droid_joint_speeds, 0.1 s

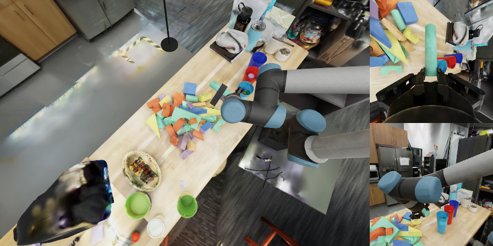R joints -167 -97 122 -107 -127 22, 365 66 223, 2 -62 -78, -12 -78 62, 28. Camera 407 477 917, 14 -26 -95, -88 -47 0

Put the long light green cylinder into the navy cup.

[-0.54, 0.20, -0.30, 0.52, -0.23, -0.72, 1.00]
